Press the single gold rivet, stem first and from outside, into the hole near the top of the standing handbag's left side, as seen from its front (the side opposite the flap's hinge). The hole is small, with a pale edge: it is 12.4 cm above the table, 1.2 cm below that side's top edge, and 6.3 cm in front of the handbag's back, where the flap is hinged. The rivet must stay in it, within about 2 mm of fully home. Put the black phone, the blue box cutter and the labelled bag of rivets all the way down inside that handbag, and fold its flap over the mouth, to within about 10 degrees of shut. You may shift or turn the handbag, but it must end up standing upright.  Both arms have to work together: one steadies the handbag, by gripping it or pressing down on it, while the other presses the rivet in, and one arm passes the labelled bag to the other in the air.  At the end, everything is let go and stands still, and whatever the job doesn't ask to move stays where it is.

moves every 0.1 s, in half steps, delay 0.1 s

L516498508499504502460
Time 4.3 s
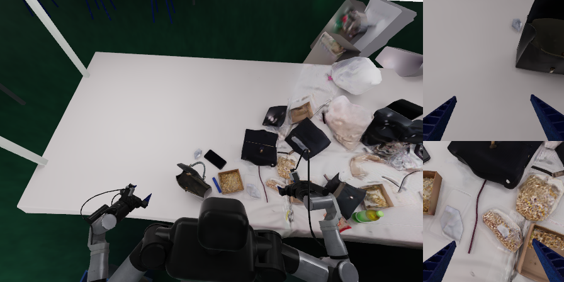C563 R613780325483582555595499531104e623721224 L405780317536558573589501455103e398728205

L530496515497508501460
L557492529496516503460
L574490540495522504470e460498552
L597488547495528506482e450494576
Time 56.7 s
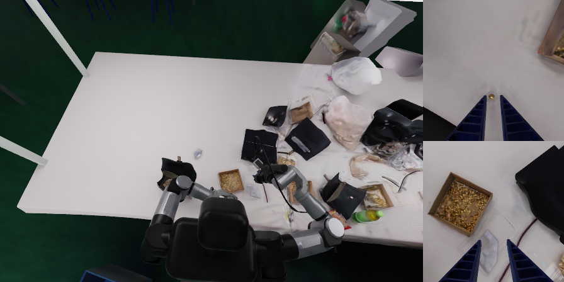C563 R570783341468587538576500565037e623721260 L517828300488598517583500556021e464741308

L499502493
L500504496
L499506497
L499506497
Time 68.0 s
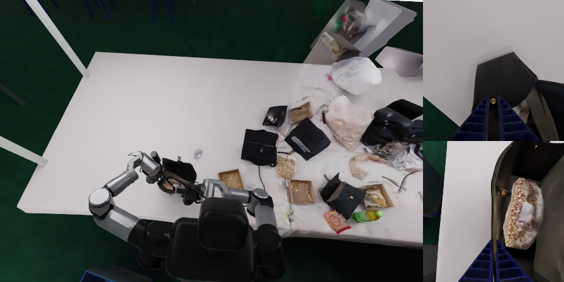C563 R456805314436577509513499599006e561752293 L420801337495600504565500576015e388708285

L495498506
L496500503500500500485
L499500502500500500485
L503500499
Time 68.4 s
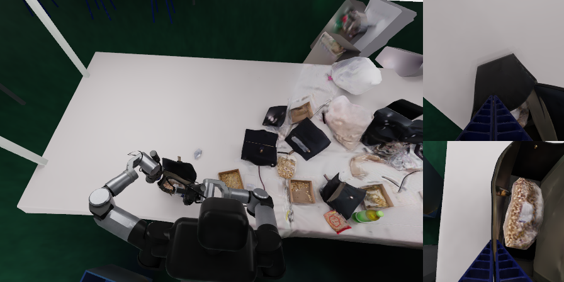C563 R456805314436577509513499599006e561752293 L419801338495600504565500576002e389709285

L504500497
L504500497
L501502498
L502502496
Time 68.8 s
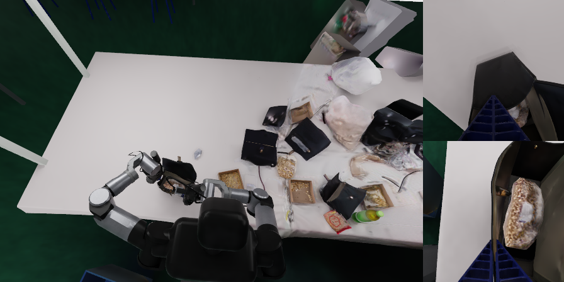C563 R456805314436577509513499599006e561752293 L420801338495600504565500576000e389709285

L503502495
L503502495
L503502495
L505504494
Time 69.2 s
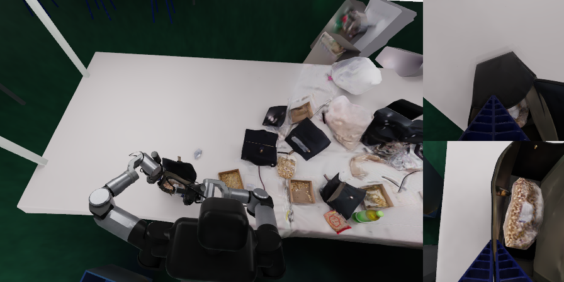C563 R456805314436577509513499599006e561752293 L420801337495600505565500576000e388709285

L506504492
L507504490
L510504489
L500500500500500500500
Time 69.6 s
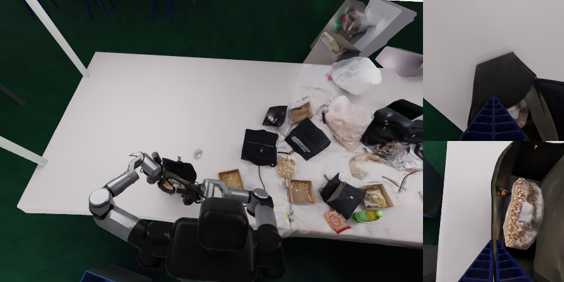C563 R456805314436577509513499599006e561752293 L420801337494600505565500576000e388709285

hold
hold
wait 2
R500500500500500500525 L491496509
R500500500500500500525 L479492519
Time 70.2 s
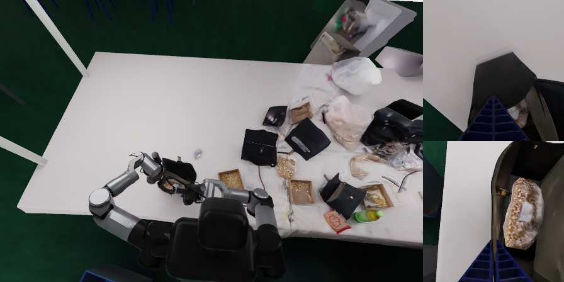C563 R455805313436577509513499599009e561752293 L420801337495600505565500576000e389708285

R501500503500500500518 L467472535499490497500
L462454543496482494500
R505486503e508482515 L467444564496478494500
R511472501e512474520 L476444573496478494500
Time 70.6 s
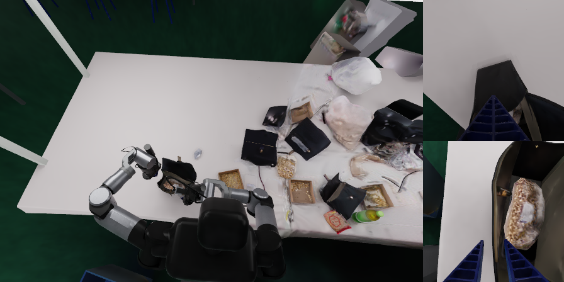C563 R456805313436576508513500599030e562752294 L415795344498600501559500581000e391708288

R518452500 L503450591499486497500
R526438498 L523458604500492500500
R544444502502498505500 L538464605
R559462503502496510500 L532468600
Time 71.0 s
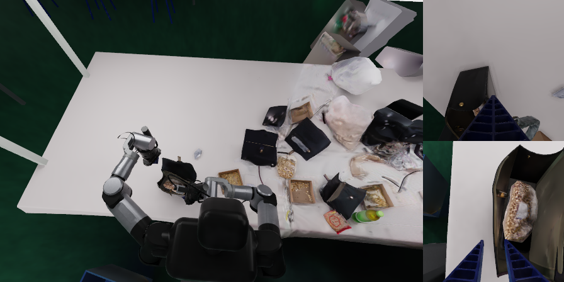C563 R460795313436576508513500599030e567747296 L417786362500600499553501585000e403711301

R580476501503496513500 L540474572
R595476499503496517500 L546478546
R592482500502496514500 L553488511
R580484501501496512500 L561494486
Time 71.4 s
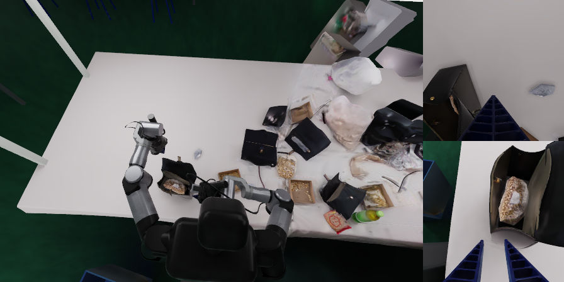C563 R475790313429570507510500600030e585745291 L426782375500600499552500585000e421710313

R558486501500498509500 L548498477
R544492502501500507500e543496464 L537500481
R521496499e520502479 L514500489
R508500502
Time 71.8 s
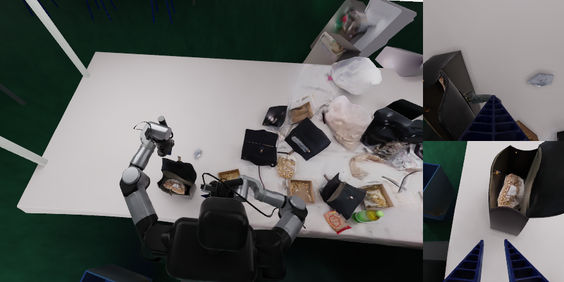C563 R488787313424564506507500600030e600743283 L437781372500600499552500586000e418710312

L495498502
L496500500
hold
hold
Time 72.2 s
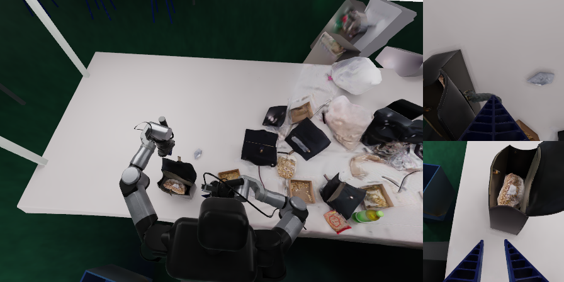C563 R488787313424564506507500600030e600743282 L437782371500600499552500586000e417710311

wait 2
L493494487
L488490476
L484486460
L483484451
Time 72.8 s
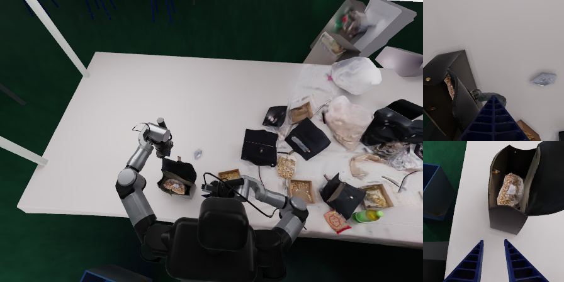C563 R489787313424564506507500600030e600743282 L435780368500600500551500586000e413710309

L477486443
L476488436
L476496434
L476502434
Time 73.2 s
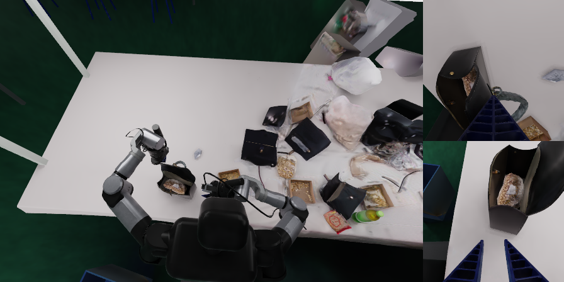C563 R489787313424564506507500600030e600743282 L430777356500600500551500586000e401707300

L476514434e454476445
L476524436e459478448
L476538438
L478546442
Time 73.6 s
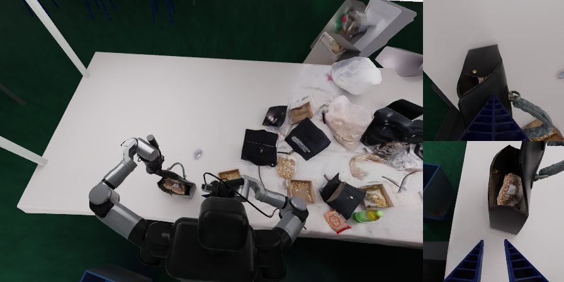C563 R489787313424564506507500600030e600743282 L425779345500600501551500586000e392703290

L485544454
L489540465
L490538475
L489538477
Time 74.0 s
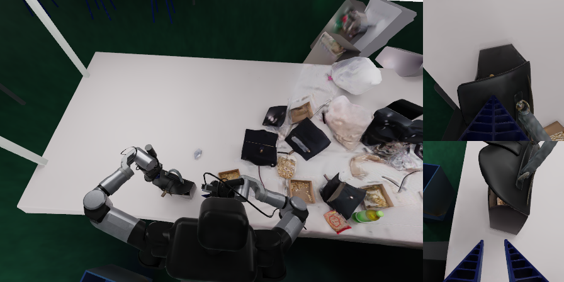C563 R489787313424564506507500600030e600743282 L421788336500600500552500586000e388702283

L492538480
L495536484
L498522490
L503508495
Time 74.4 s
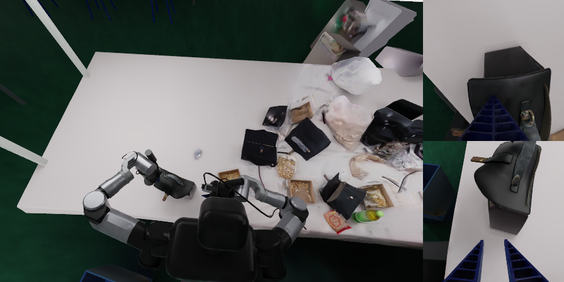C563 R489787313424564506507500600030e600743282 L420795333500600500551500586000e387703281

L503490499
L500476500
L490458511
L483450520
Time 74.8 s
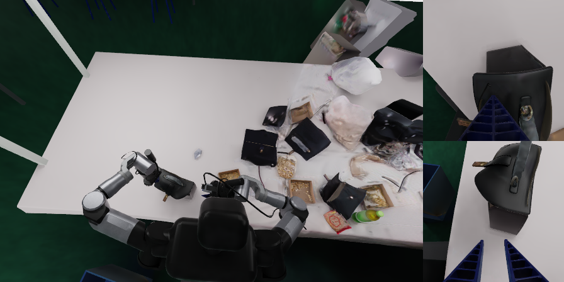C563 R489787313424564506507500600030e600743282 L419792332500600499551501586000e387702281

L467458533503500499540
L459468540503500499540
L463478533500498500529
L476484526500500500510e504514509
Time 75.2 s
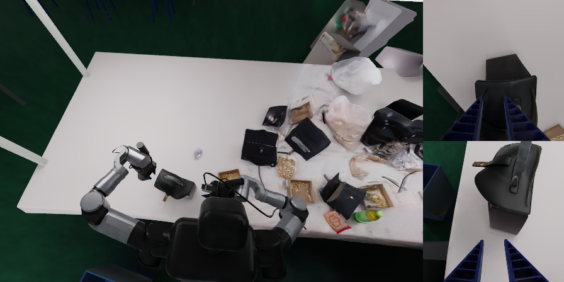C563 R489787313424564506507500600030e600743282 L412784338500600500552501585035e387700281

L489494512
L498500504
hold
hold
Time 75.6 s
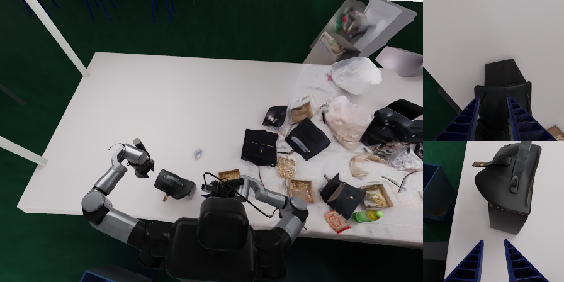C563 R489787313424564506507500600030e600743282 L410783341500600500552500585040e387702282

hold
hold
hold
hold
